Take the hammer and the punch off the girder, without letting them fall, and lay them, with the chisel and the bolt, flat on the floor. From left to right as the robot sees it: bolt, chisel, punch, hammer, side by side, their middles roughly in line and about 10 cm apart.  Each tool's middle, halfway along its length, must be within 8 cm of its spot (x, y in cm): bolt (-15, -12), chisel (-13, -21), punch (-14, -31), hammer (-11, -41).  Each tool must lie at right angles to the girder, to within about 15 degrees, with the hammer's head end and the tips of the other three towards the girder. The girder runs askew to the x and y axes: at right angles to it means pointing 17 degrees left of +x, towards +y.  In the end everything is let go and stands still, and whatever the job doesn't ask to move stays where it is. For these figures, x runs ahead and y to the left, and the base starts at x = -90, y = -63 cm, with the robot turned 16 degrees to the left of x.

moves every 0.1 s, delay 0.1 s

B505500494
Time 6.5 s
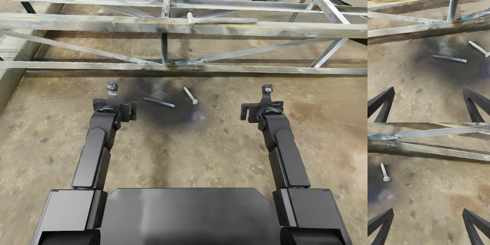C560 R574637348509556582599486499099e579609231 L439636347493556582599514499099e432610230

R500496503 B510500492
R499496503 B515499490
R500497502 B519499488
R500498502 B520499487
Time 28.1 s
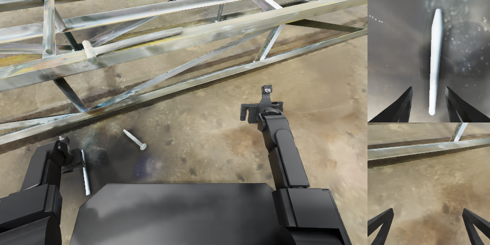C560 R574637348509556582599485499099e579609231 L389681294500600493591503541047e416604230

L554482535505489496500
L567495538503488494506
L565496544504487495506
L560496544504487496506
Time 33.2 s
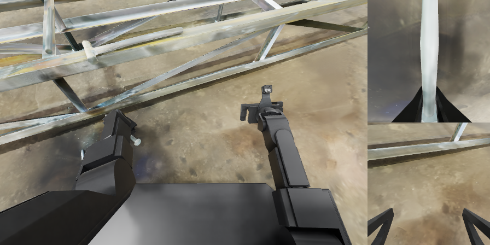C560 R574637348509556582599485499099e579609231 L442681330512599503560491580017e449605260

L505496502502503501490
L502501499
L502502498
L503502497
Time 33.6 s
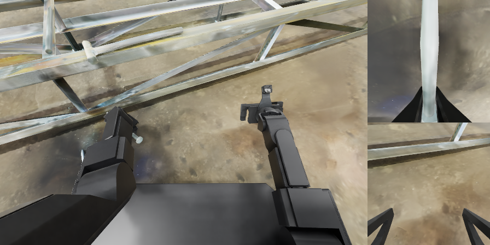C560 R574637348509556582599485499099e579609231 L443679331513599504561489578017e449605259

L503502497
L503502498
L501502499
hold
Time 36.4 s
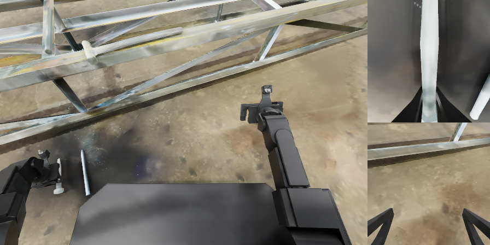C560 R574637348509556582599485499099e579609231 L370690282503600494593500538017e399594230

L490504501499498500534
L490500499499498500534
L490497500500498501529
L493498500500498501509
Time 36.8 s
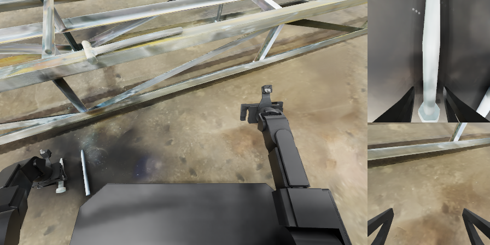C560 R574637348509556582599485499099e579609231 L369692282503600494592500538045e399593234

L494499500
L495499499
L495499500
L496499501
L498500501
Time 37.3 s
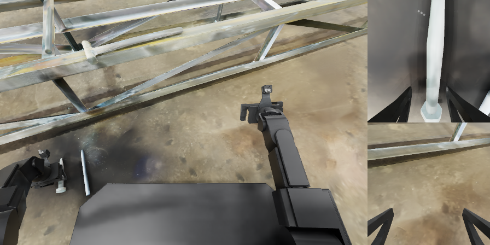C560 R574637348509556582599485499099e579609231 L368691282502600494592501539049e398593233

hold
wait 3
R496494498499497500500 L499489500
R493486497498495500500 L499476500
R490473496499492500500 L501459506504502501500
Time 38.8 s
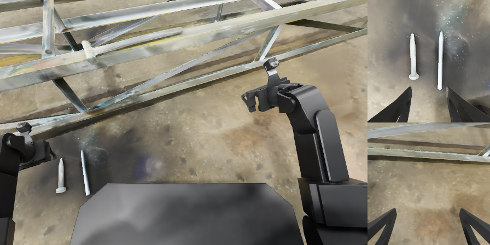C560 R560607341478570568590489541089e593603240 L383645295494599515593500537049e404596210

R475453496498483498500 L543450519512507504500
R472458498497481497495 L544450519513506504500
R470463500497479496500e524471543 L548453520513506503500e498501506
R468471504497479496495e525465546 L549453525512506501500e492498515
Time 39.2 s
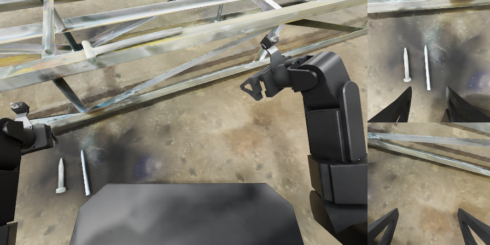C560 R550592339463574556578491562084e598597251 L394628301488595529594502533049e404597211

R472480504495480492500 L545449529512509503500
R468489506494480494495 L538446536513507504500
R463492508494479495500e502466545 L539451535511506502500e470479546
R461498510493480495495e500462546 L537457539508507503500e456461557
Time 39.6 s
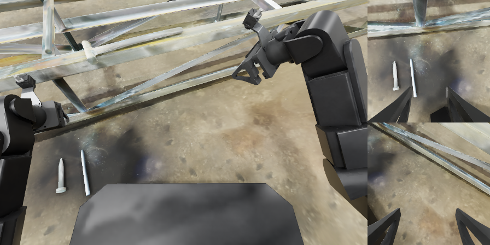C560 R535582340452580536552492585077e602582271 L411608314488589544596498529049e399593224

R468502513495480492500 L533458541506509504500
R468505514494481493495 L535464546505508502500
R462507513493481493500e478465543 L534471546503506501500e489462568
R458505512494480493495e475459545 L527479550500505502505e498464565
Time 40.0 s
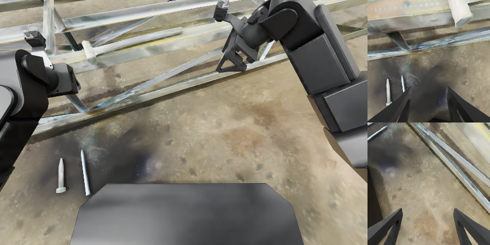C560 R521582344452586516524495597071e597568288 L423591333490585552598498522049e389578249

R465504514496480491500 L521482553499505502505
R465505514495482492495 L520489556497503500500
R463508511495483493500e461463534 L526495558495503498500e526481555
R471505510497486494495e467461528 L527500560493504498500e527475555
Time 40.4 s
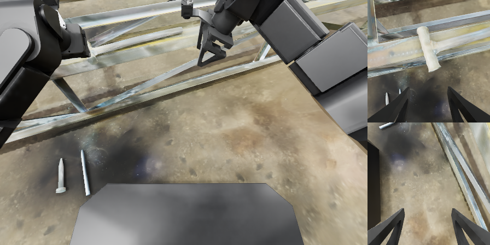C560 R506582348458591500495498600066e586554302 L429583355492585551599499517053e393566271

R481504512498490492500 L517498562494503501500
R484505508498493495495 L516505562492502498500
R483507503498494496500e477478512 L518512560490502498500
R491505501498496498500e490477508 L514512554490501499500e539467543
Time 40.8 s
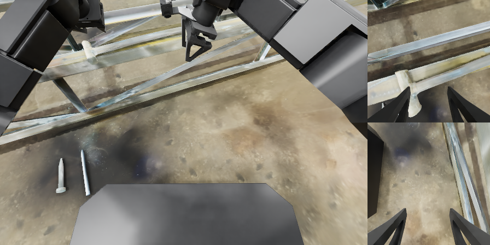C560 R501582352464593494483500599061e576544309 L433579377493588547599500513053e402557287

R501501503500499497500 L512511547491501498500e538463539
L505509535493500501500
R499505497 L507511524493499500500
R499505497e501489502 L509513510495500500500
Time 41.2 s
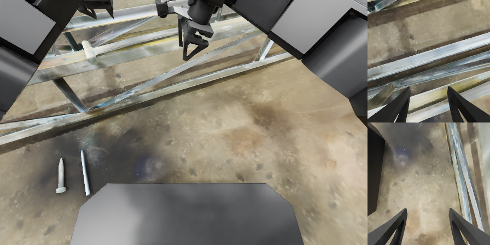C560 R500582353466594494481500598060e574538311 L434580394495592540599500512053e414545300

R499504497e501489502 L511510502497501499500
R505501502501500497500 L511507499
R499498501 L511506499
R497500500 L511506499
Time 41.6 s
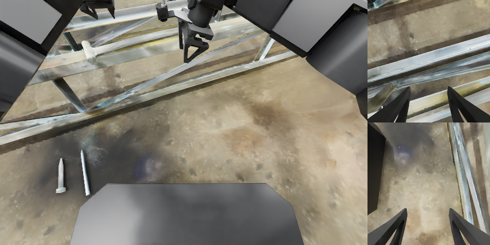C560 R500583352468594493481501598060e574536311 L434581396495593537599500513053e417543303

R498500499 L511506499
L510506500
L509505500
L505504499
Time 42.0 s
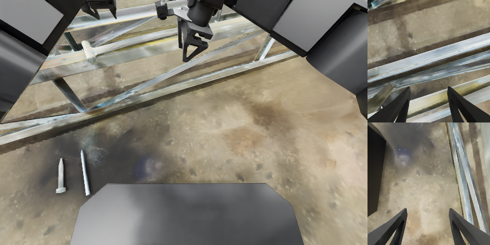C560 R500582352466594493481501598060e574536311 L436581396496593537599500512053e417543303

R500502500 L501503499
R500502500 L500502500
L500502500
L500502500
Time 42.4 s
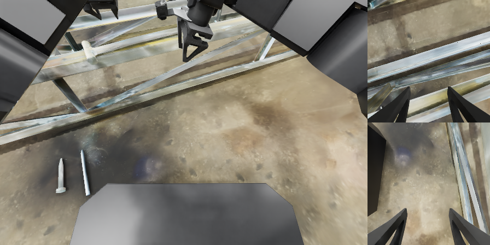C560 R500582352467594493481501598060e574535312 L436582396496593537599500511053e417543303

L500502500
L500502500
L500502500
L500502500
L500502500
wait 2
B506501506
B511501511
B516502516
B519502518
L498501499 B520502519
L498501499 B520502519
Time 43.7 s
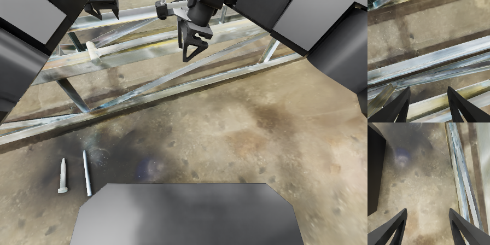C560 R500582352467594493481501598060e574535311 L437582396496593537599500511053e418543303

L498501500 B520502519
L498501500 B520502518
L498501499 B520502519
L498501500 B520502519
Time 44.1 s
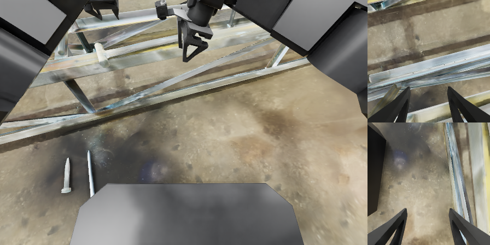C560 R500582352467594493481501598060e574535311 L437582396496593537599500511053e418543303

L500502500 B520502519
B520502519
B520502519
B520502518
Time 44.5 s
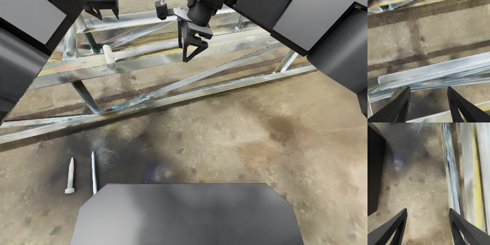C560 R500582352467594493481501598060e574535311 L437582396496593537599500511053e418543303

B520502518
B520502519
B520502519
B521502519
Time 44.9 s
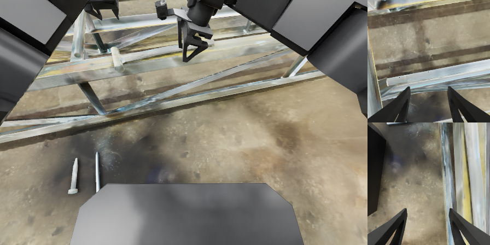C560 R500582352467594493481501598060e574535311 L437582396496593537599500511053e418543303

B521502519
B521502519
B520502518
B520501518
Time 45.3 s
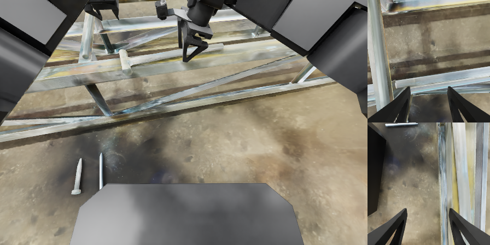C560 R500582352467594493481501598060e574535311 L437582396496593537599500511053e418543303

B520501519
B520501519
B520502519
B520502519
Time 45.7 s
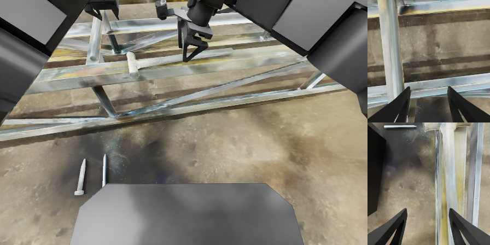C560 R500582352467594493481501598060e574535311 L437582396496593537599500511053e418543303

B520502519
B520502519
B520502519
B520502518
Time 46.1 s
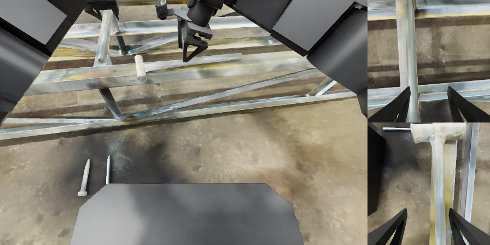C560 R500582352467594493481501598060e574535311 L437582396496593537599500511053e418543303

B515501513
B510500508
B506499504
hold
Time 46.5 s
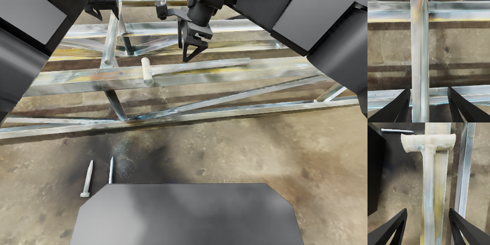C560 R500582352467594493481501598060e575535311 L437582396496593537599500511053e418543303

hold
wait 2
R498513499500499500496 L498513497
R496522498500498500496 L497523495500499500500
R495524497 L498526493
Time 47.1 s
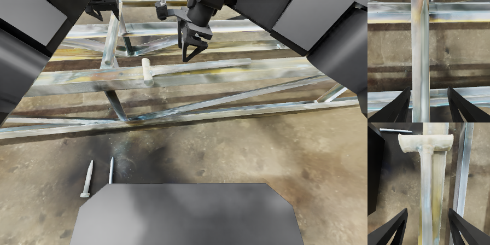C560 R500584353467594495480499598056e574536311 L437586396496593537599500511053e418545303

R494525495498500501493e495506500 L497520495500499500490
R496523495498500501493e496504500 L497511499501499500490
R503520498 L496508499501500500494
R500515499 L496509499
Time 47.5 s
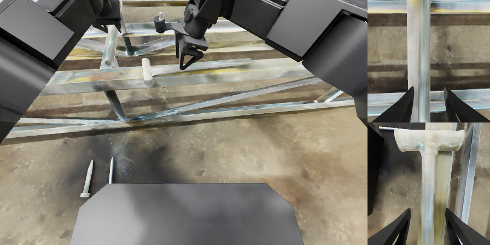C560 R498590352466594493479499598049e573537311 L437593394496593537599500512043e418549302

R500511499 L496507498
R499512497499500500494 L496506499500499500488
R498515496499499500494 L496505500500499500488e497497500
R498516496 L496507500500499500494e498497500
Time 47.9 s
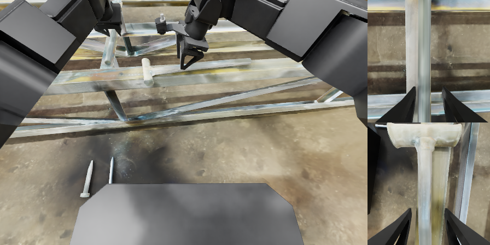C560 R498592353466594495479498598044e572537311 L438595394497593537599499512030e418550301

R498514496 L495505500
R498512497 L494502501500499501496
R498511497 L493503501
R497510497 L493503501
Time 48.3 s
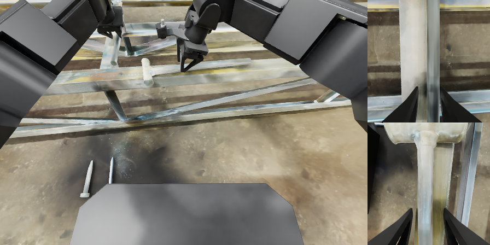C560 R499594353467594494479498598044e572538311 L438597394497593537599499510027e418550301

R497509496 L492502500
R497508496 L492502500
R498508496 L492502500
R498508496 L492502500
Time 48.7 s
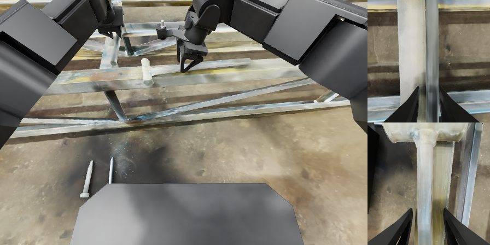C560 R498595352467594494479499598044e572539311 L438597394497593537599499510027e418550301

R498507497 L493502500
R498505498 L493502500
R498502500 L493502500
L493502500
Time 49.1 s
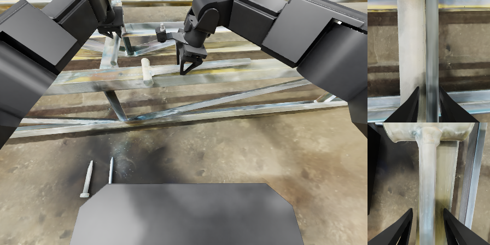C560 R498596352467594493479500598044e571540311 L438597394497593537599499510027e418550301

L493502500
L493502500
L493502500
L493502500
L493502500
R500501500500500500460 L493502500500498501473
R500501500500500500460 L493502500500498501473
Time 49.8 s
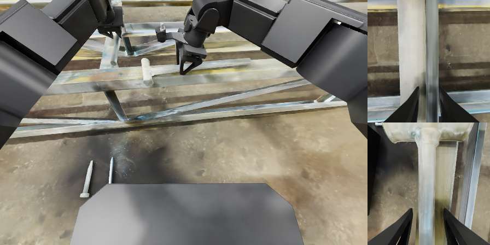C560 R498596352466594493479500598029e571540311 L439597394497593537599499510018e418550301

R500501500500500500471 L489502500500498501484
R500501500500501500479 L489501500500499501484
R500501500500501500479 L489501500500498501484
R500501499500500500479 L490501500
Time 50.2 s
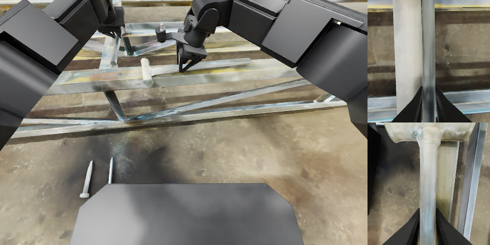C560 R498596351466594493478500598021e571540311 L439597394497593537599499510018e419550301

R501495500 L490496500
R501489500 L490489500
R501479501 L490479500
R501472500 L491470501
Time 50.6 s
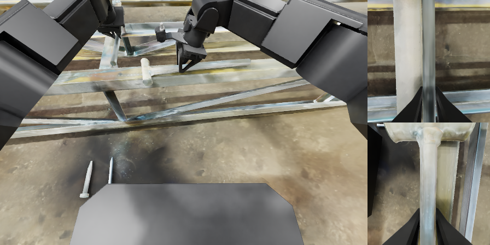C560 R498596351467594491480502598021e571540311 L439597393497593536599499511018e418549301

R501466503503498500490 L490464504503499501490
R499461506504498501490 L490458508505500501490
R496465508504499503490 L491462509506500501490
R496472508505499503490e502478503 L493468510506499501490
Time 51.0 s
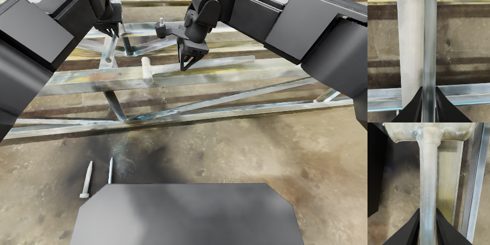C560 R499591350469594489479504598021e572537311 L438593391496595532599500511018e417548301

R497479506504499502490e502482502 L495474509505499501490
R500480506504499500490 L504478508504502500490
R498478506504499502490 L511477508505503499490
R498477506504499503490 L511477508505503499490
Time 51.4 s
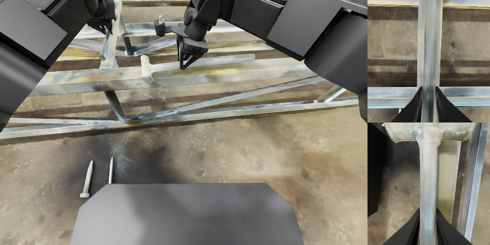C560 R499591350469595490479504598021e572535312 L433592391494594532599501515018e416546301

R498481506503499502490 L512480507505503499490
R498489503 L508485505503502499490
R499497502 L506494503
R499500500 L503499501
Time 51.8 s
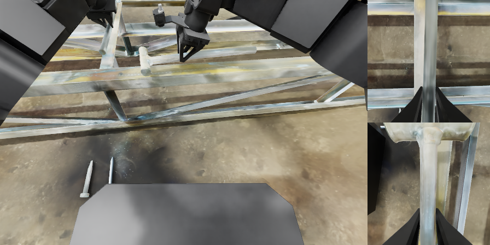C560 R498586351468594492479501598021e573532312 L435587393495593536599501513018e416545301

L503500500
hold
hold
hold
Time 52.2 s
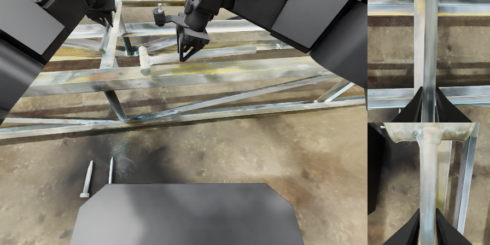C560 R498586351468594492479501598021e572532312 L435586393495593536599500513018e415545301

B496502506
B491504511
B487506516
B483508519
B481508521
B481509521
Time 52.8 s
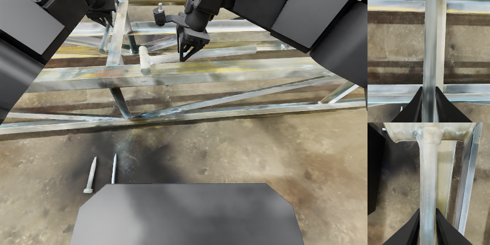C560 R498586351468594492479501598021e573532312 L435586393495593536599500513018e416545302

B481508520
B481508520
B481508520
B481508520
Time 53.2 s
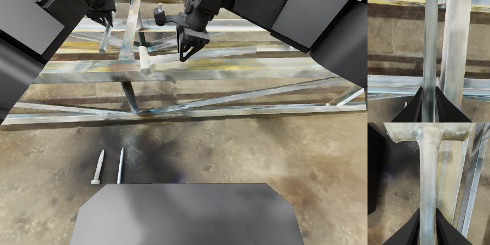C560 R498586351468594492479501598021e573532312 L435586393495593536599500513018e415545301

B481509520
B482509520
B482509520
B482509520
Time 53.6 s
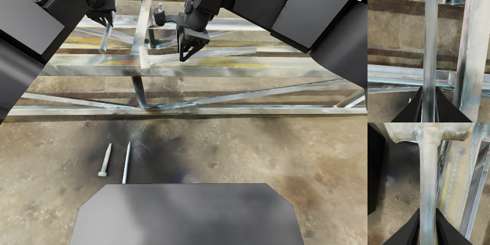C560 R498586351468594492479501598021e573532312 L435586393495593536599500513018e416545301

B482508520
B481508520
B481508520
B481508520
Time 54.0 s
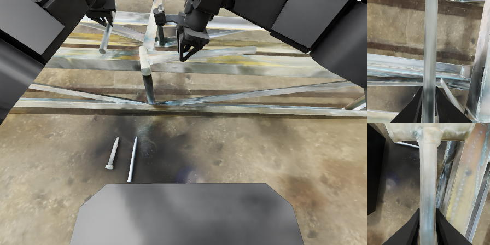C560 R498586351468594492479501598021e573532312 L435586393495593536599500513018e415545302

B481509520
B481509520
B482509520
B482509520
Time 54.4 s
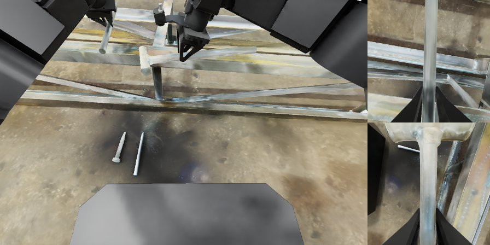C560 R498586351468594492479501598021e573532312 L435586393495593536599500513018e416545302

B482509520
B482508520
B481508520
B481508520
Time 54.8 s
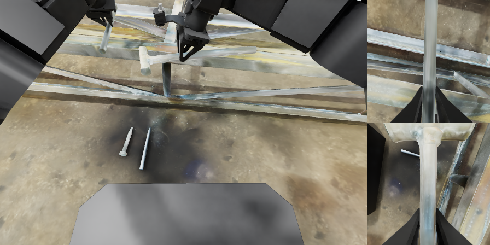C560 R498586351468594492479501598021e573532312 L435586393495593536599500513018e416545301

B481509520
B481509520
B482509520
B482509520
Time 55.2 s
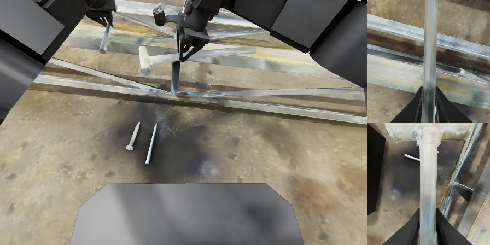C560 R498586351468594492479501598021e573532312 L435586393495593536599500513018e416545302

B482509520
B482508520
B481508520
B481508520
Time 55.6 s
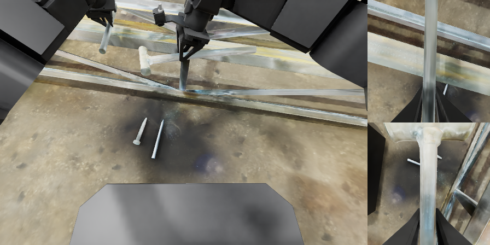C560 R498586351468594492479501598021e573532312 L435586393495593536599500513018e416545302

B486507515
B491505509
B495503504
hold
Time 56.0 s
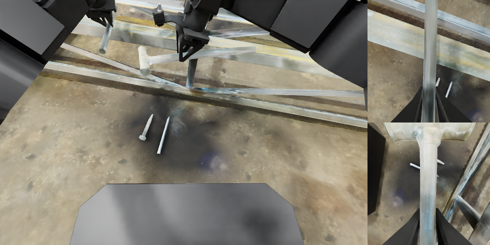C560 R498585351468594492479501598021e573532312 L435586393495593536599500513018e416545302

R502501501
R502501501
R502501501
R510508498500506500490 L505502493501501501490
R518516495500511500490 L510503486502503501490
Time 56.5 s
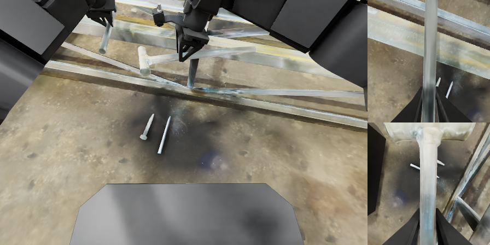C560 R498586351467594493482501598021e576534311 L437586393496593536599500513018e414546300

R531527488500515500490 L517505477504506501490
R538535485500519499490 L514507470504505501490
R541537479500520500490 L518506465505506502490
R538536477500521500490 L524504462506508502490e479512482
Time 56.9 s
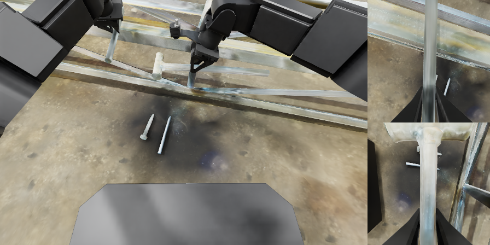C560 R512598348467594503512501599021e590543304 L444587383497591541600500507018e410552296

R536535476500521501490e542526469 L530504460506510501490e480509483
R535535477501521501490 L530506457505510502490
R532537479501522499490 L529509457506509501490
R527539481500522500490 L529511455505509501490
